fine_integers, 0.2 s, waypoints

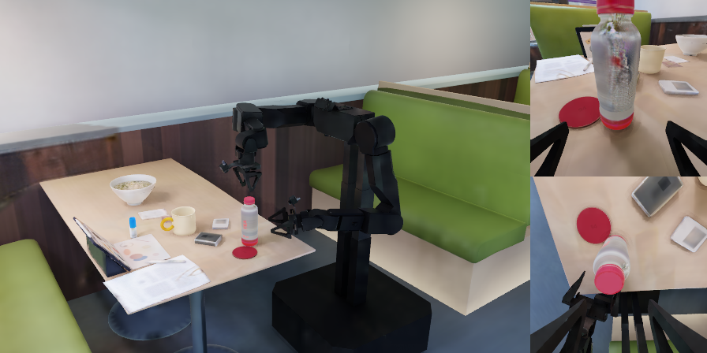R 605 62 234, -1 2 -100, -4 -100 -2, 62. L 526 112 76, 89 -44 -12, -45 -89 1, 99. Base. Camera 1416 1519 879, -49 -80 -34, -85 52 0
60498,6193,23447,-31242,600,233,6235,52580,11206,7551,20859,-4836,18503,9888,0,0,0

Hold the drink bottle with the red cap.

60641,6494,23346,-31297,791,40,6382,52581,11216,7572,20858,-4834,18502,9952,0,0,1
